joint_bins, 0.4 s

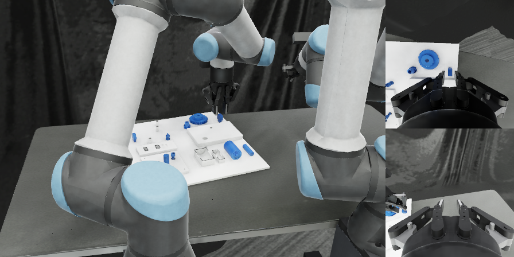R joints -199 -86 143 -197 -86 -4, 520 -266 190, 75 -18 -64, -22 -97 1, 34. L joints -216 -55 88 -123 -90 -47, 617 -44 56, -1 0 -100, 18 -98 0, 26. Camera -603 313 661, 86 -19 -47, -21 -98 0

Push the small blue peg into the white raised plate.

128 128 128 128 128 128 102 128 128 128 128 128 128 79
